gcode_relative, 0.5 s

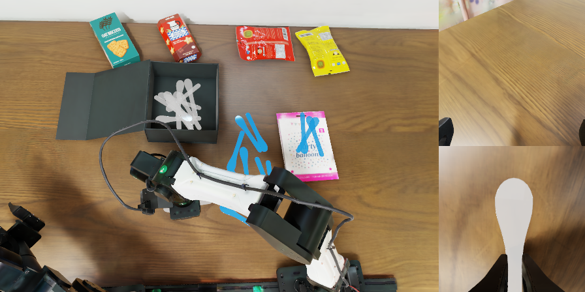R 208 44 21, -4 -7 -100, 100 5 -5, 11. L 181 430 141, 67 59 -46, 66 -75 0, 90. Camera 31 45 924, 33 -10 -94, -11 -99 7

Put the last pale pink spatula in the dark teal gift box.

T1 G91 G1 X2.1 Y3.0 Z70.4 A0.7 B-0.2 C0.0 S0.0
